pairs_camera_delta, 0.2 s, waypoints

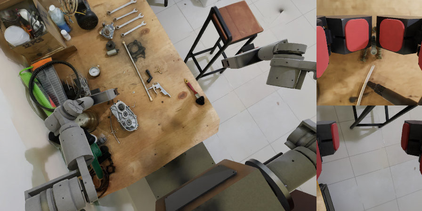R 392 -233 888, 13 -20 97, 94 -30 -19, 106. L -301 -64 1049, -2 -16 99, 97 -26 -2, 2. Camera 1056, 1 -18 -98

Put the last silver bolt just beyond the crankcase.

R: grip=+1 | L: position x=-21 y=+11 z=-10 rotation rx=-1.5 ry=+2.1 rz=-3.0 grip=-2
